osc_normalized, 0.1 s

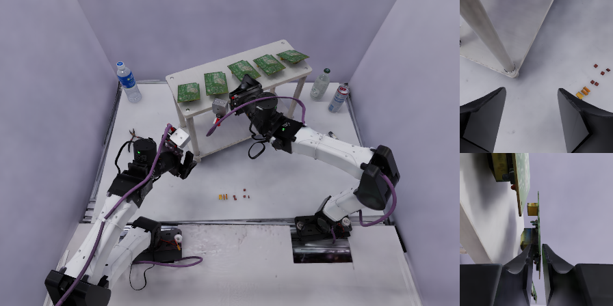R 389 -49 370, 93 36 -3, 2 3 100, 9. L 219 155 211, 62 -65 -43, -73 -69 -1, 60. Camera -204 70 941, 50 -7 -86, -10 -99 1

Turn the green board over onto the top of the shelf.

[0.000, 0.000, 0.000, 0.000, 0.000, 0.000, 1.00, -0.001, -0.002, 0.001, 0.000, 0.000, 0.000, -0.37]
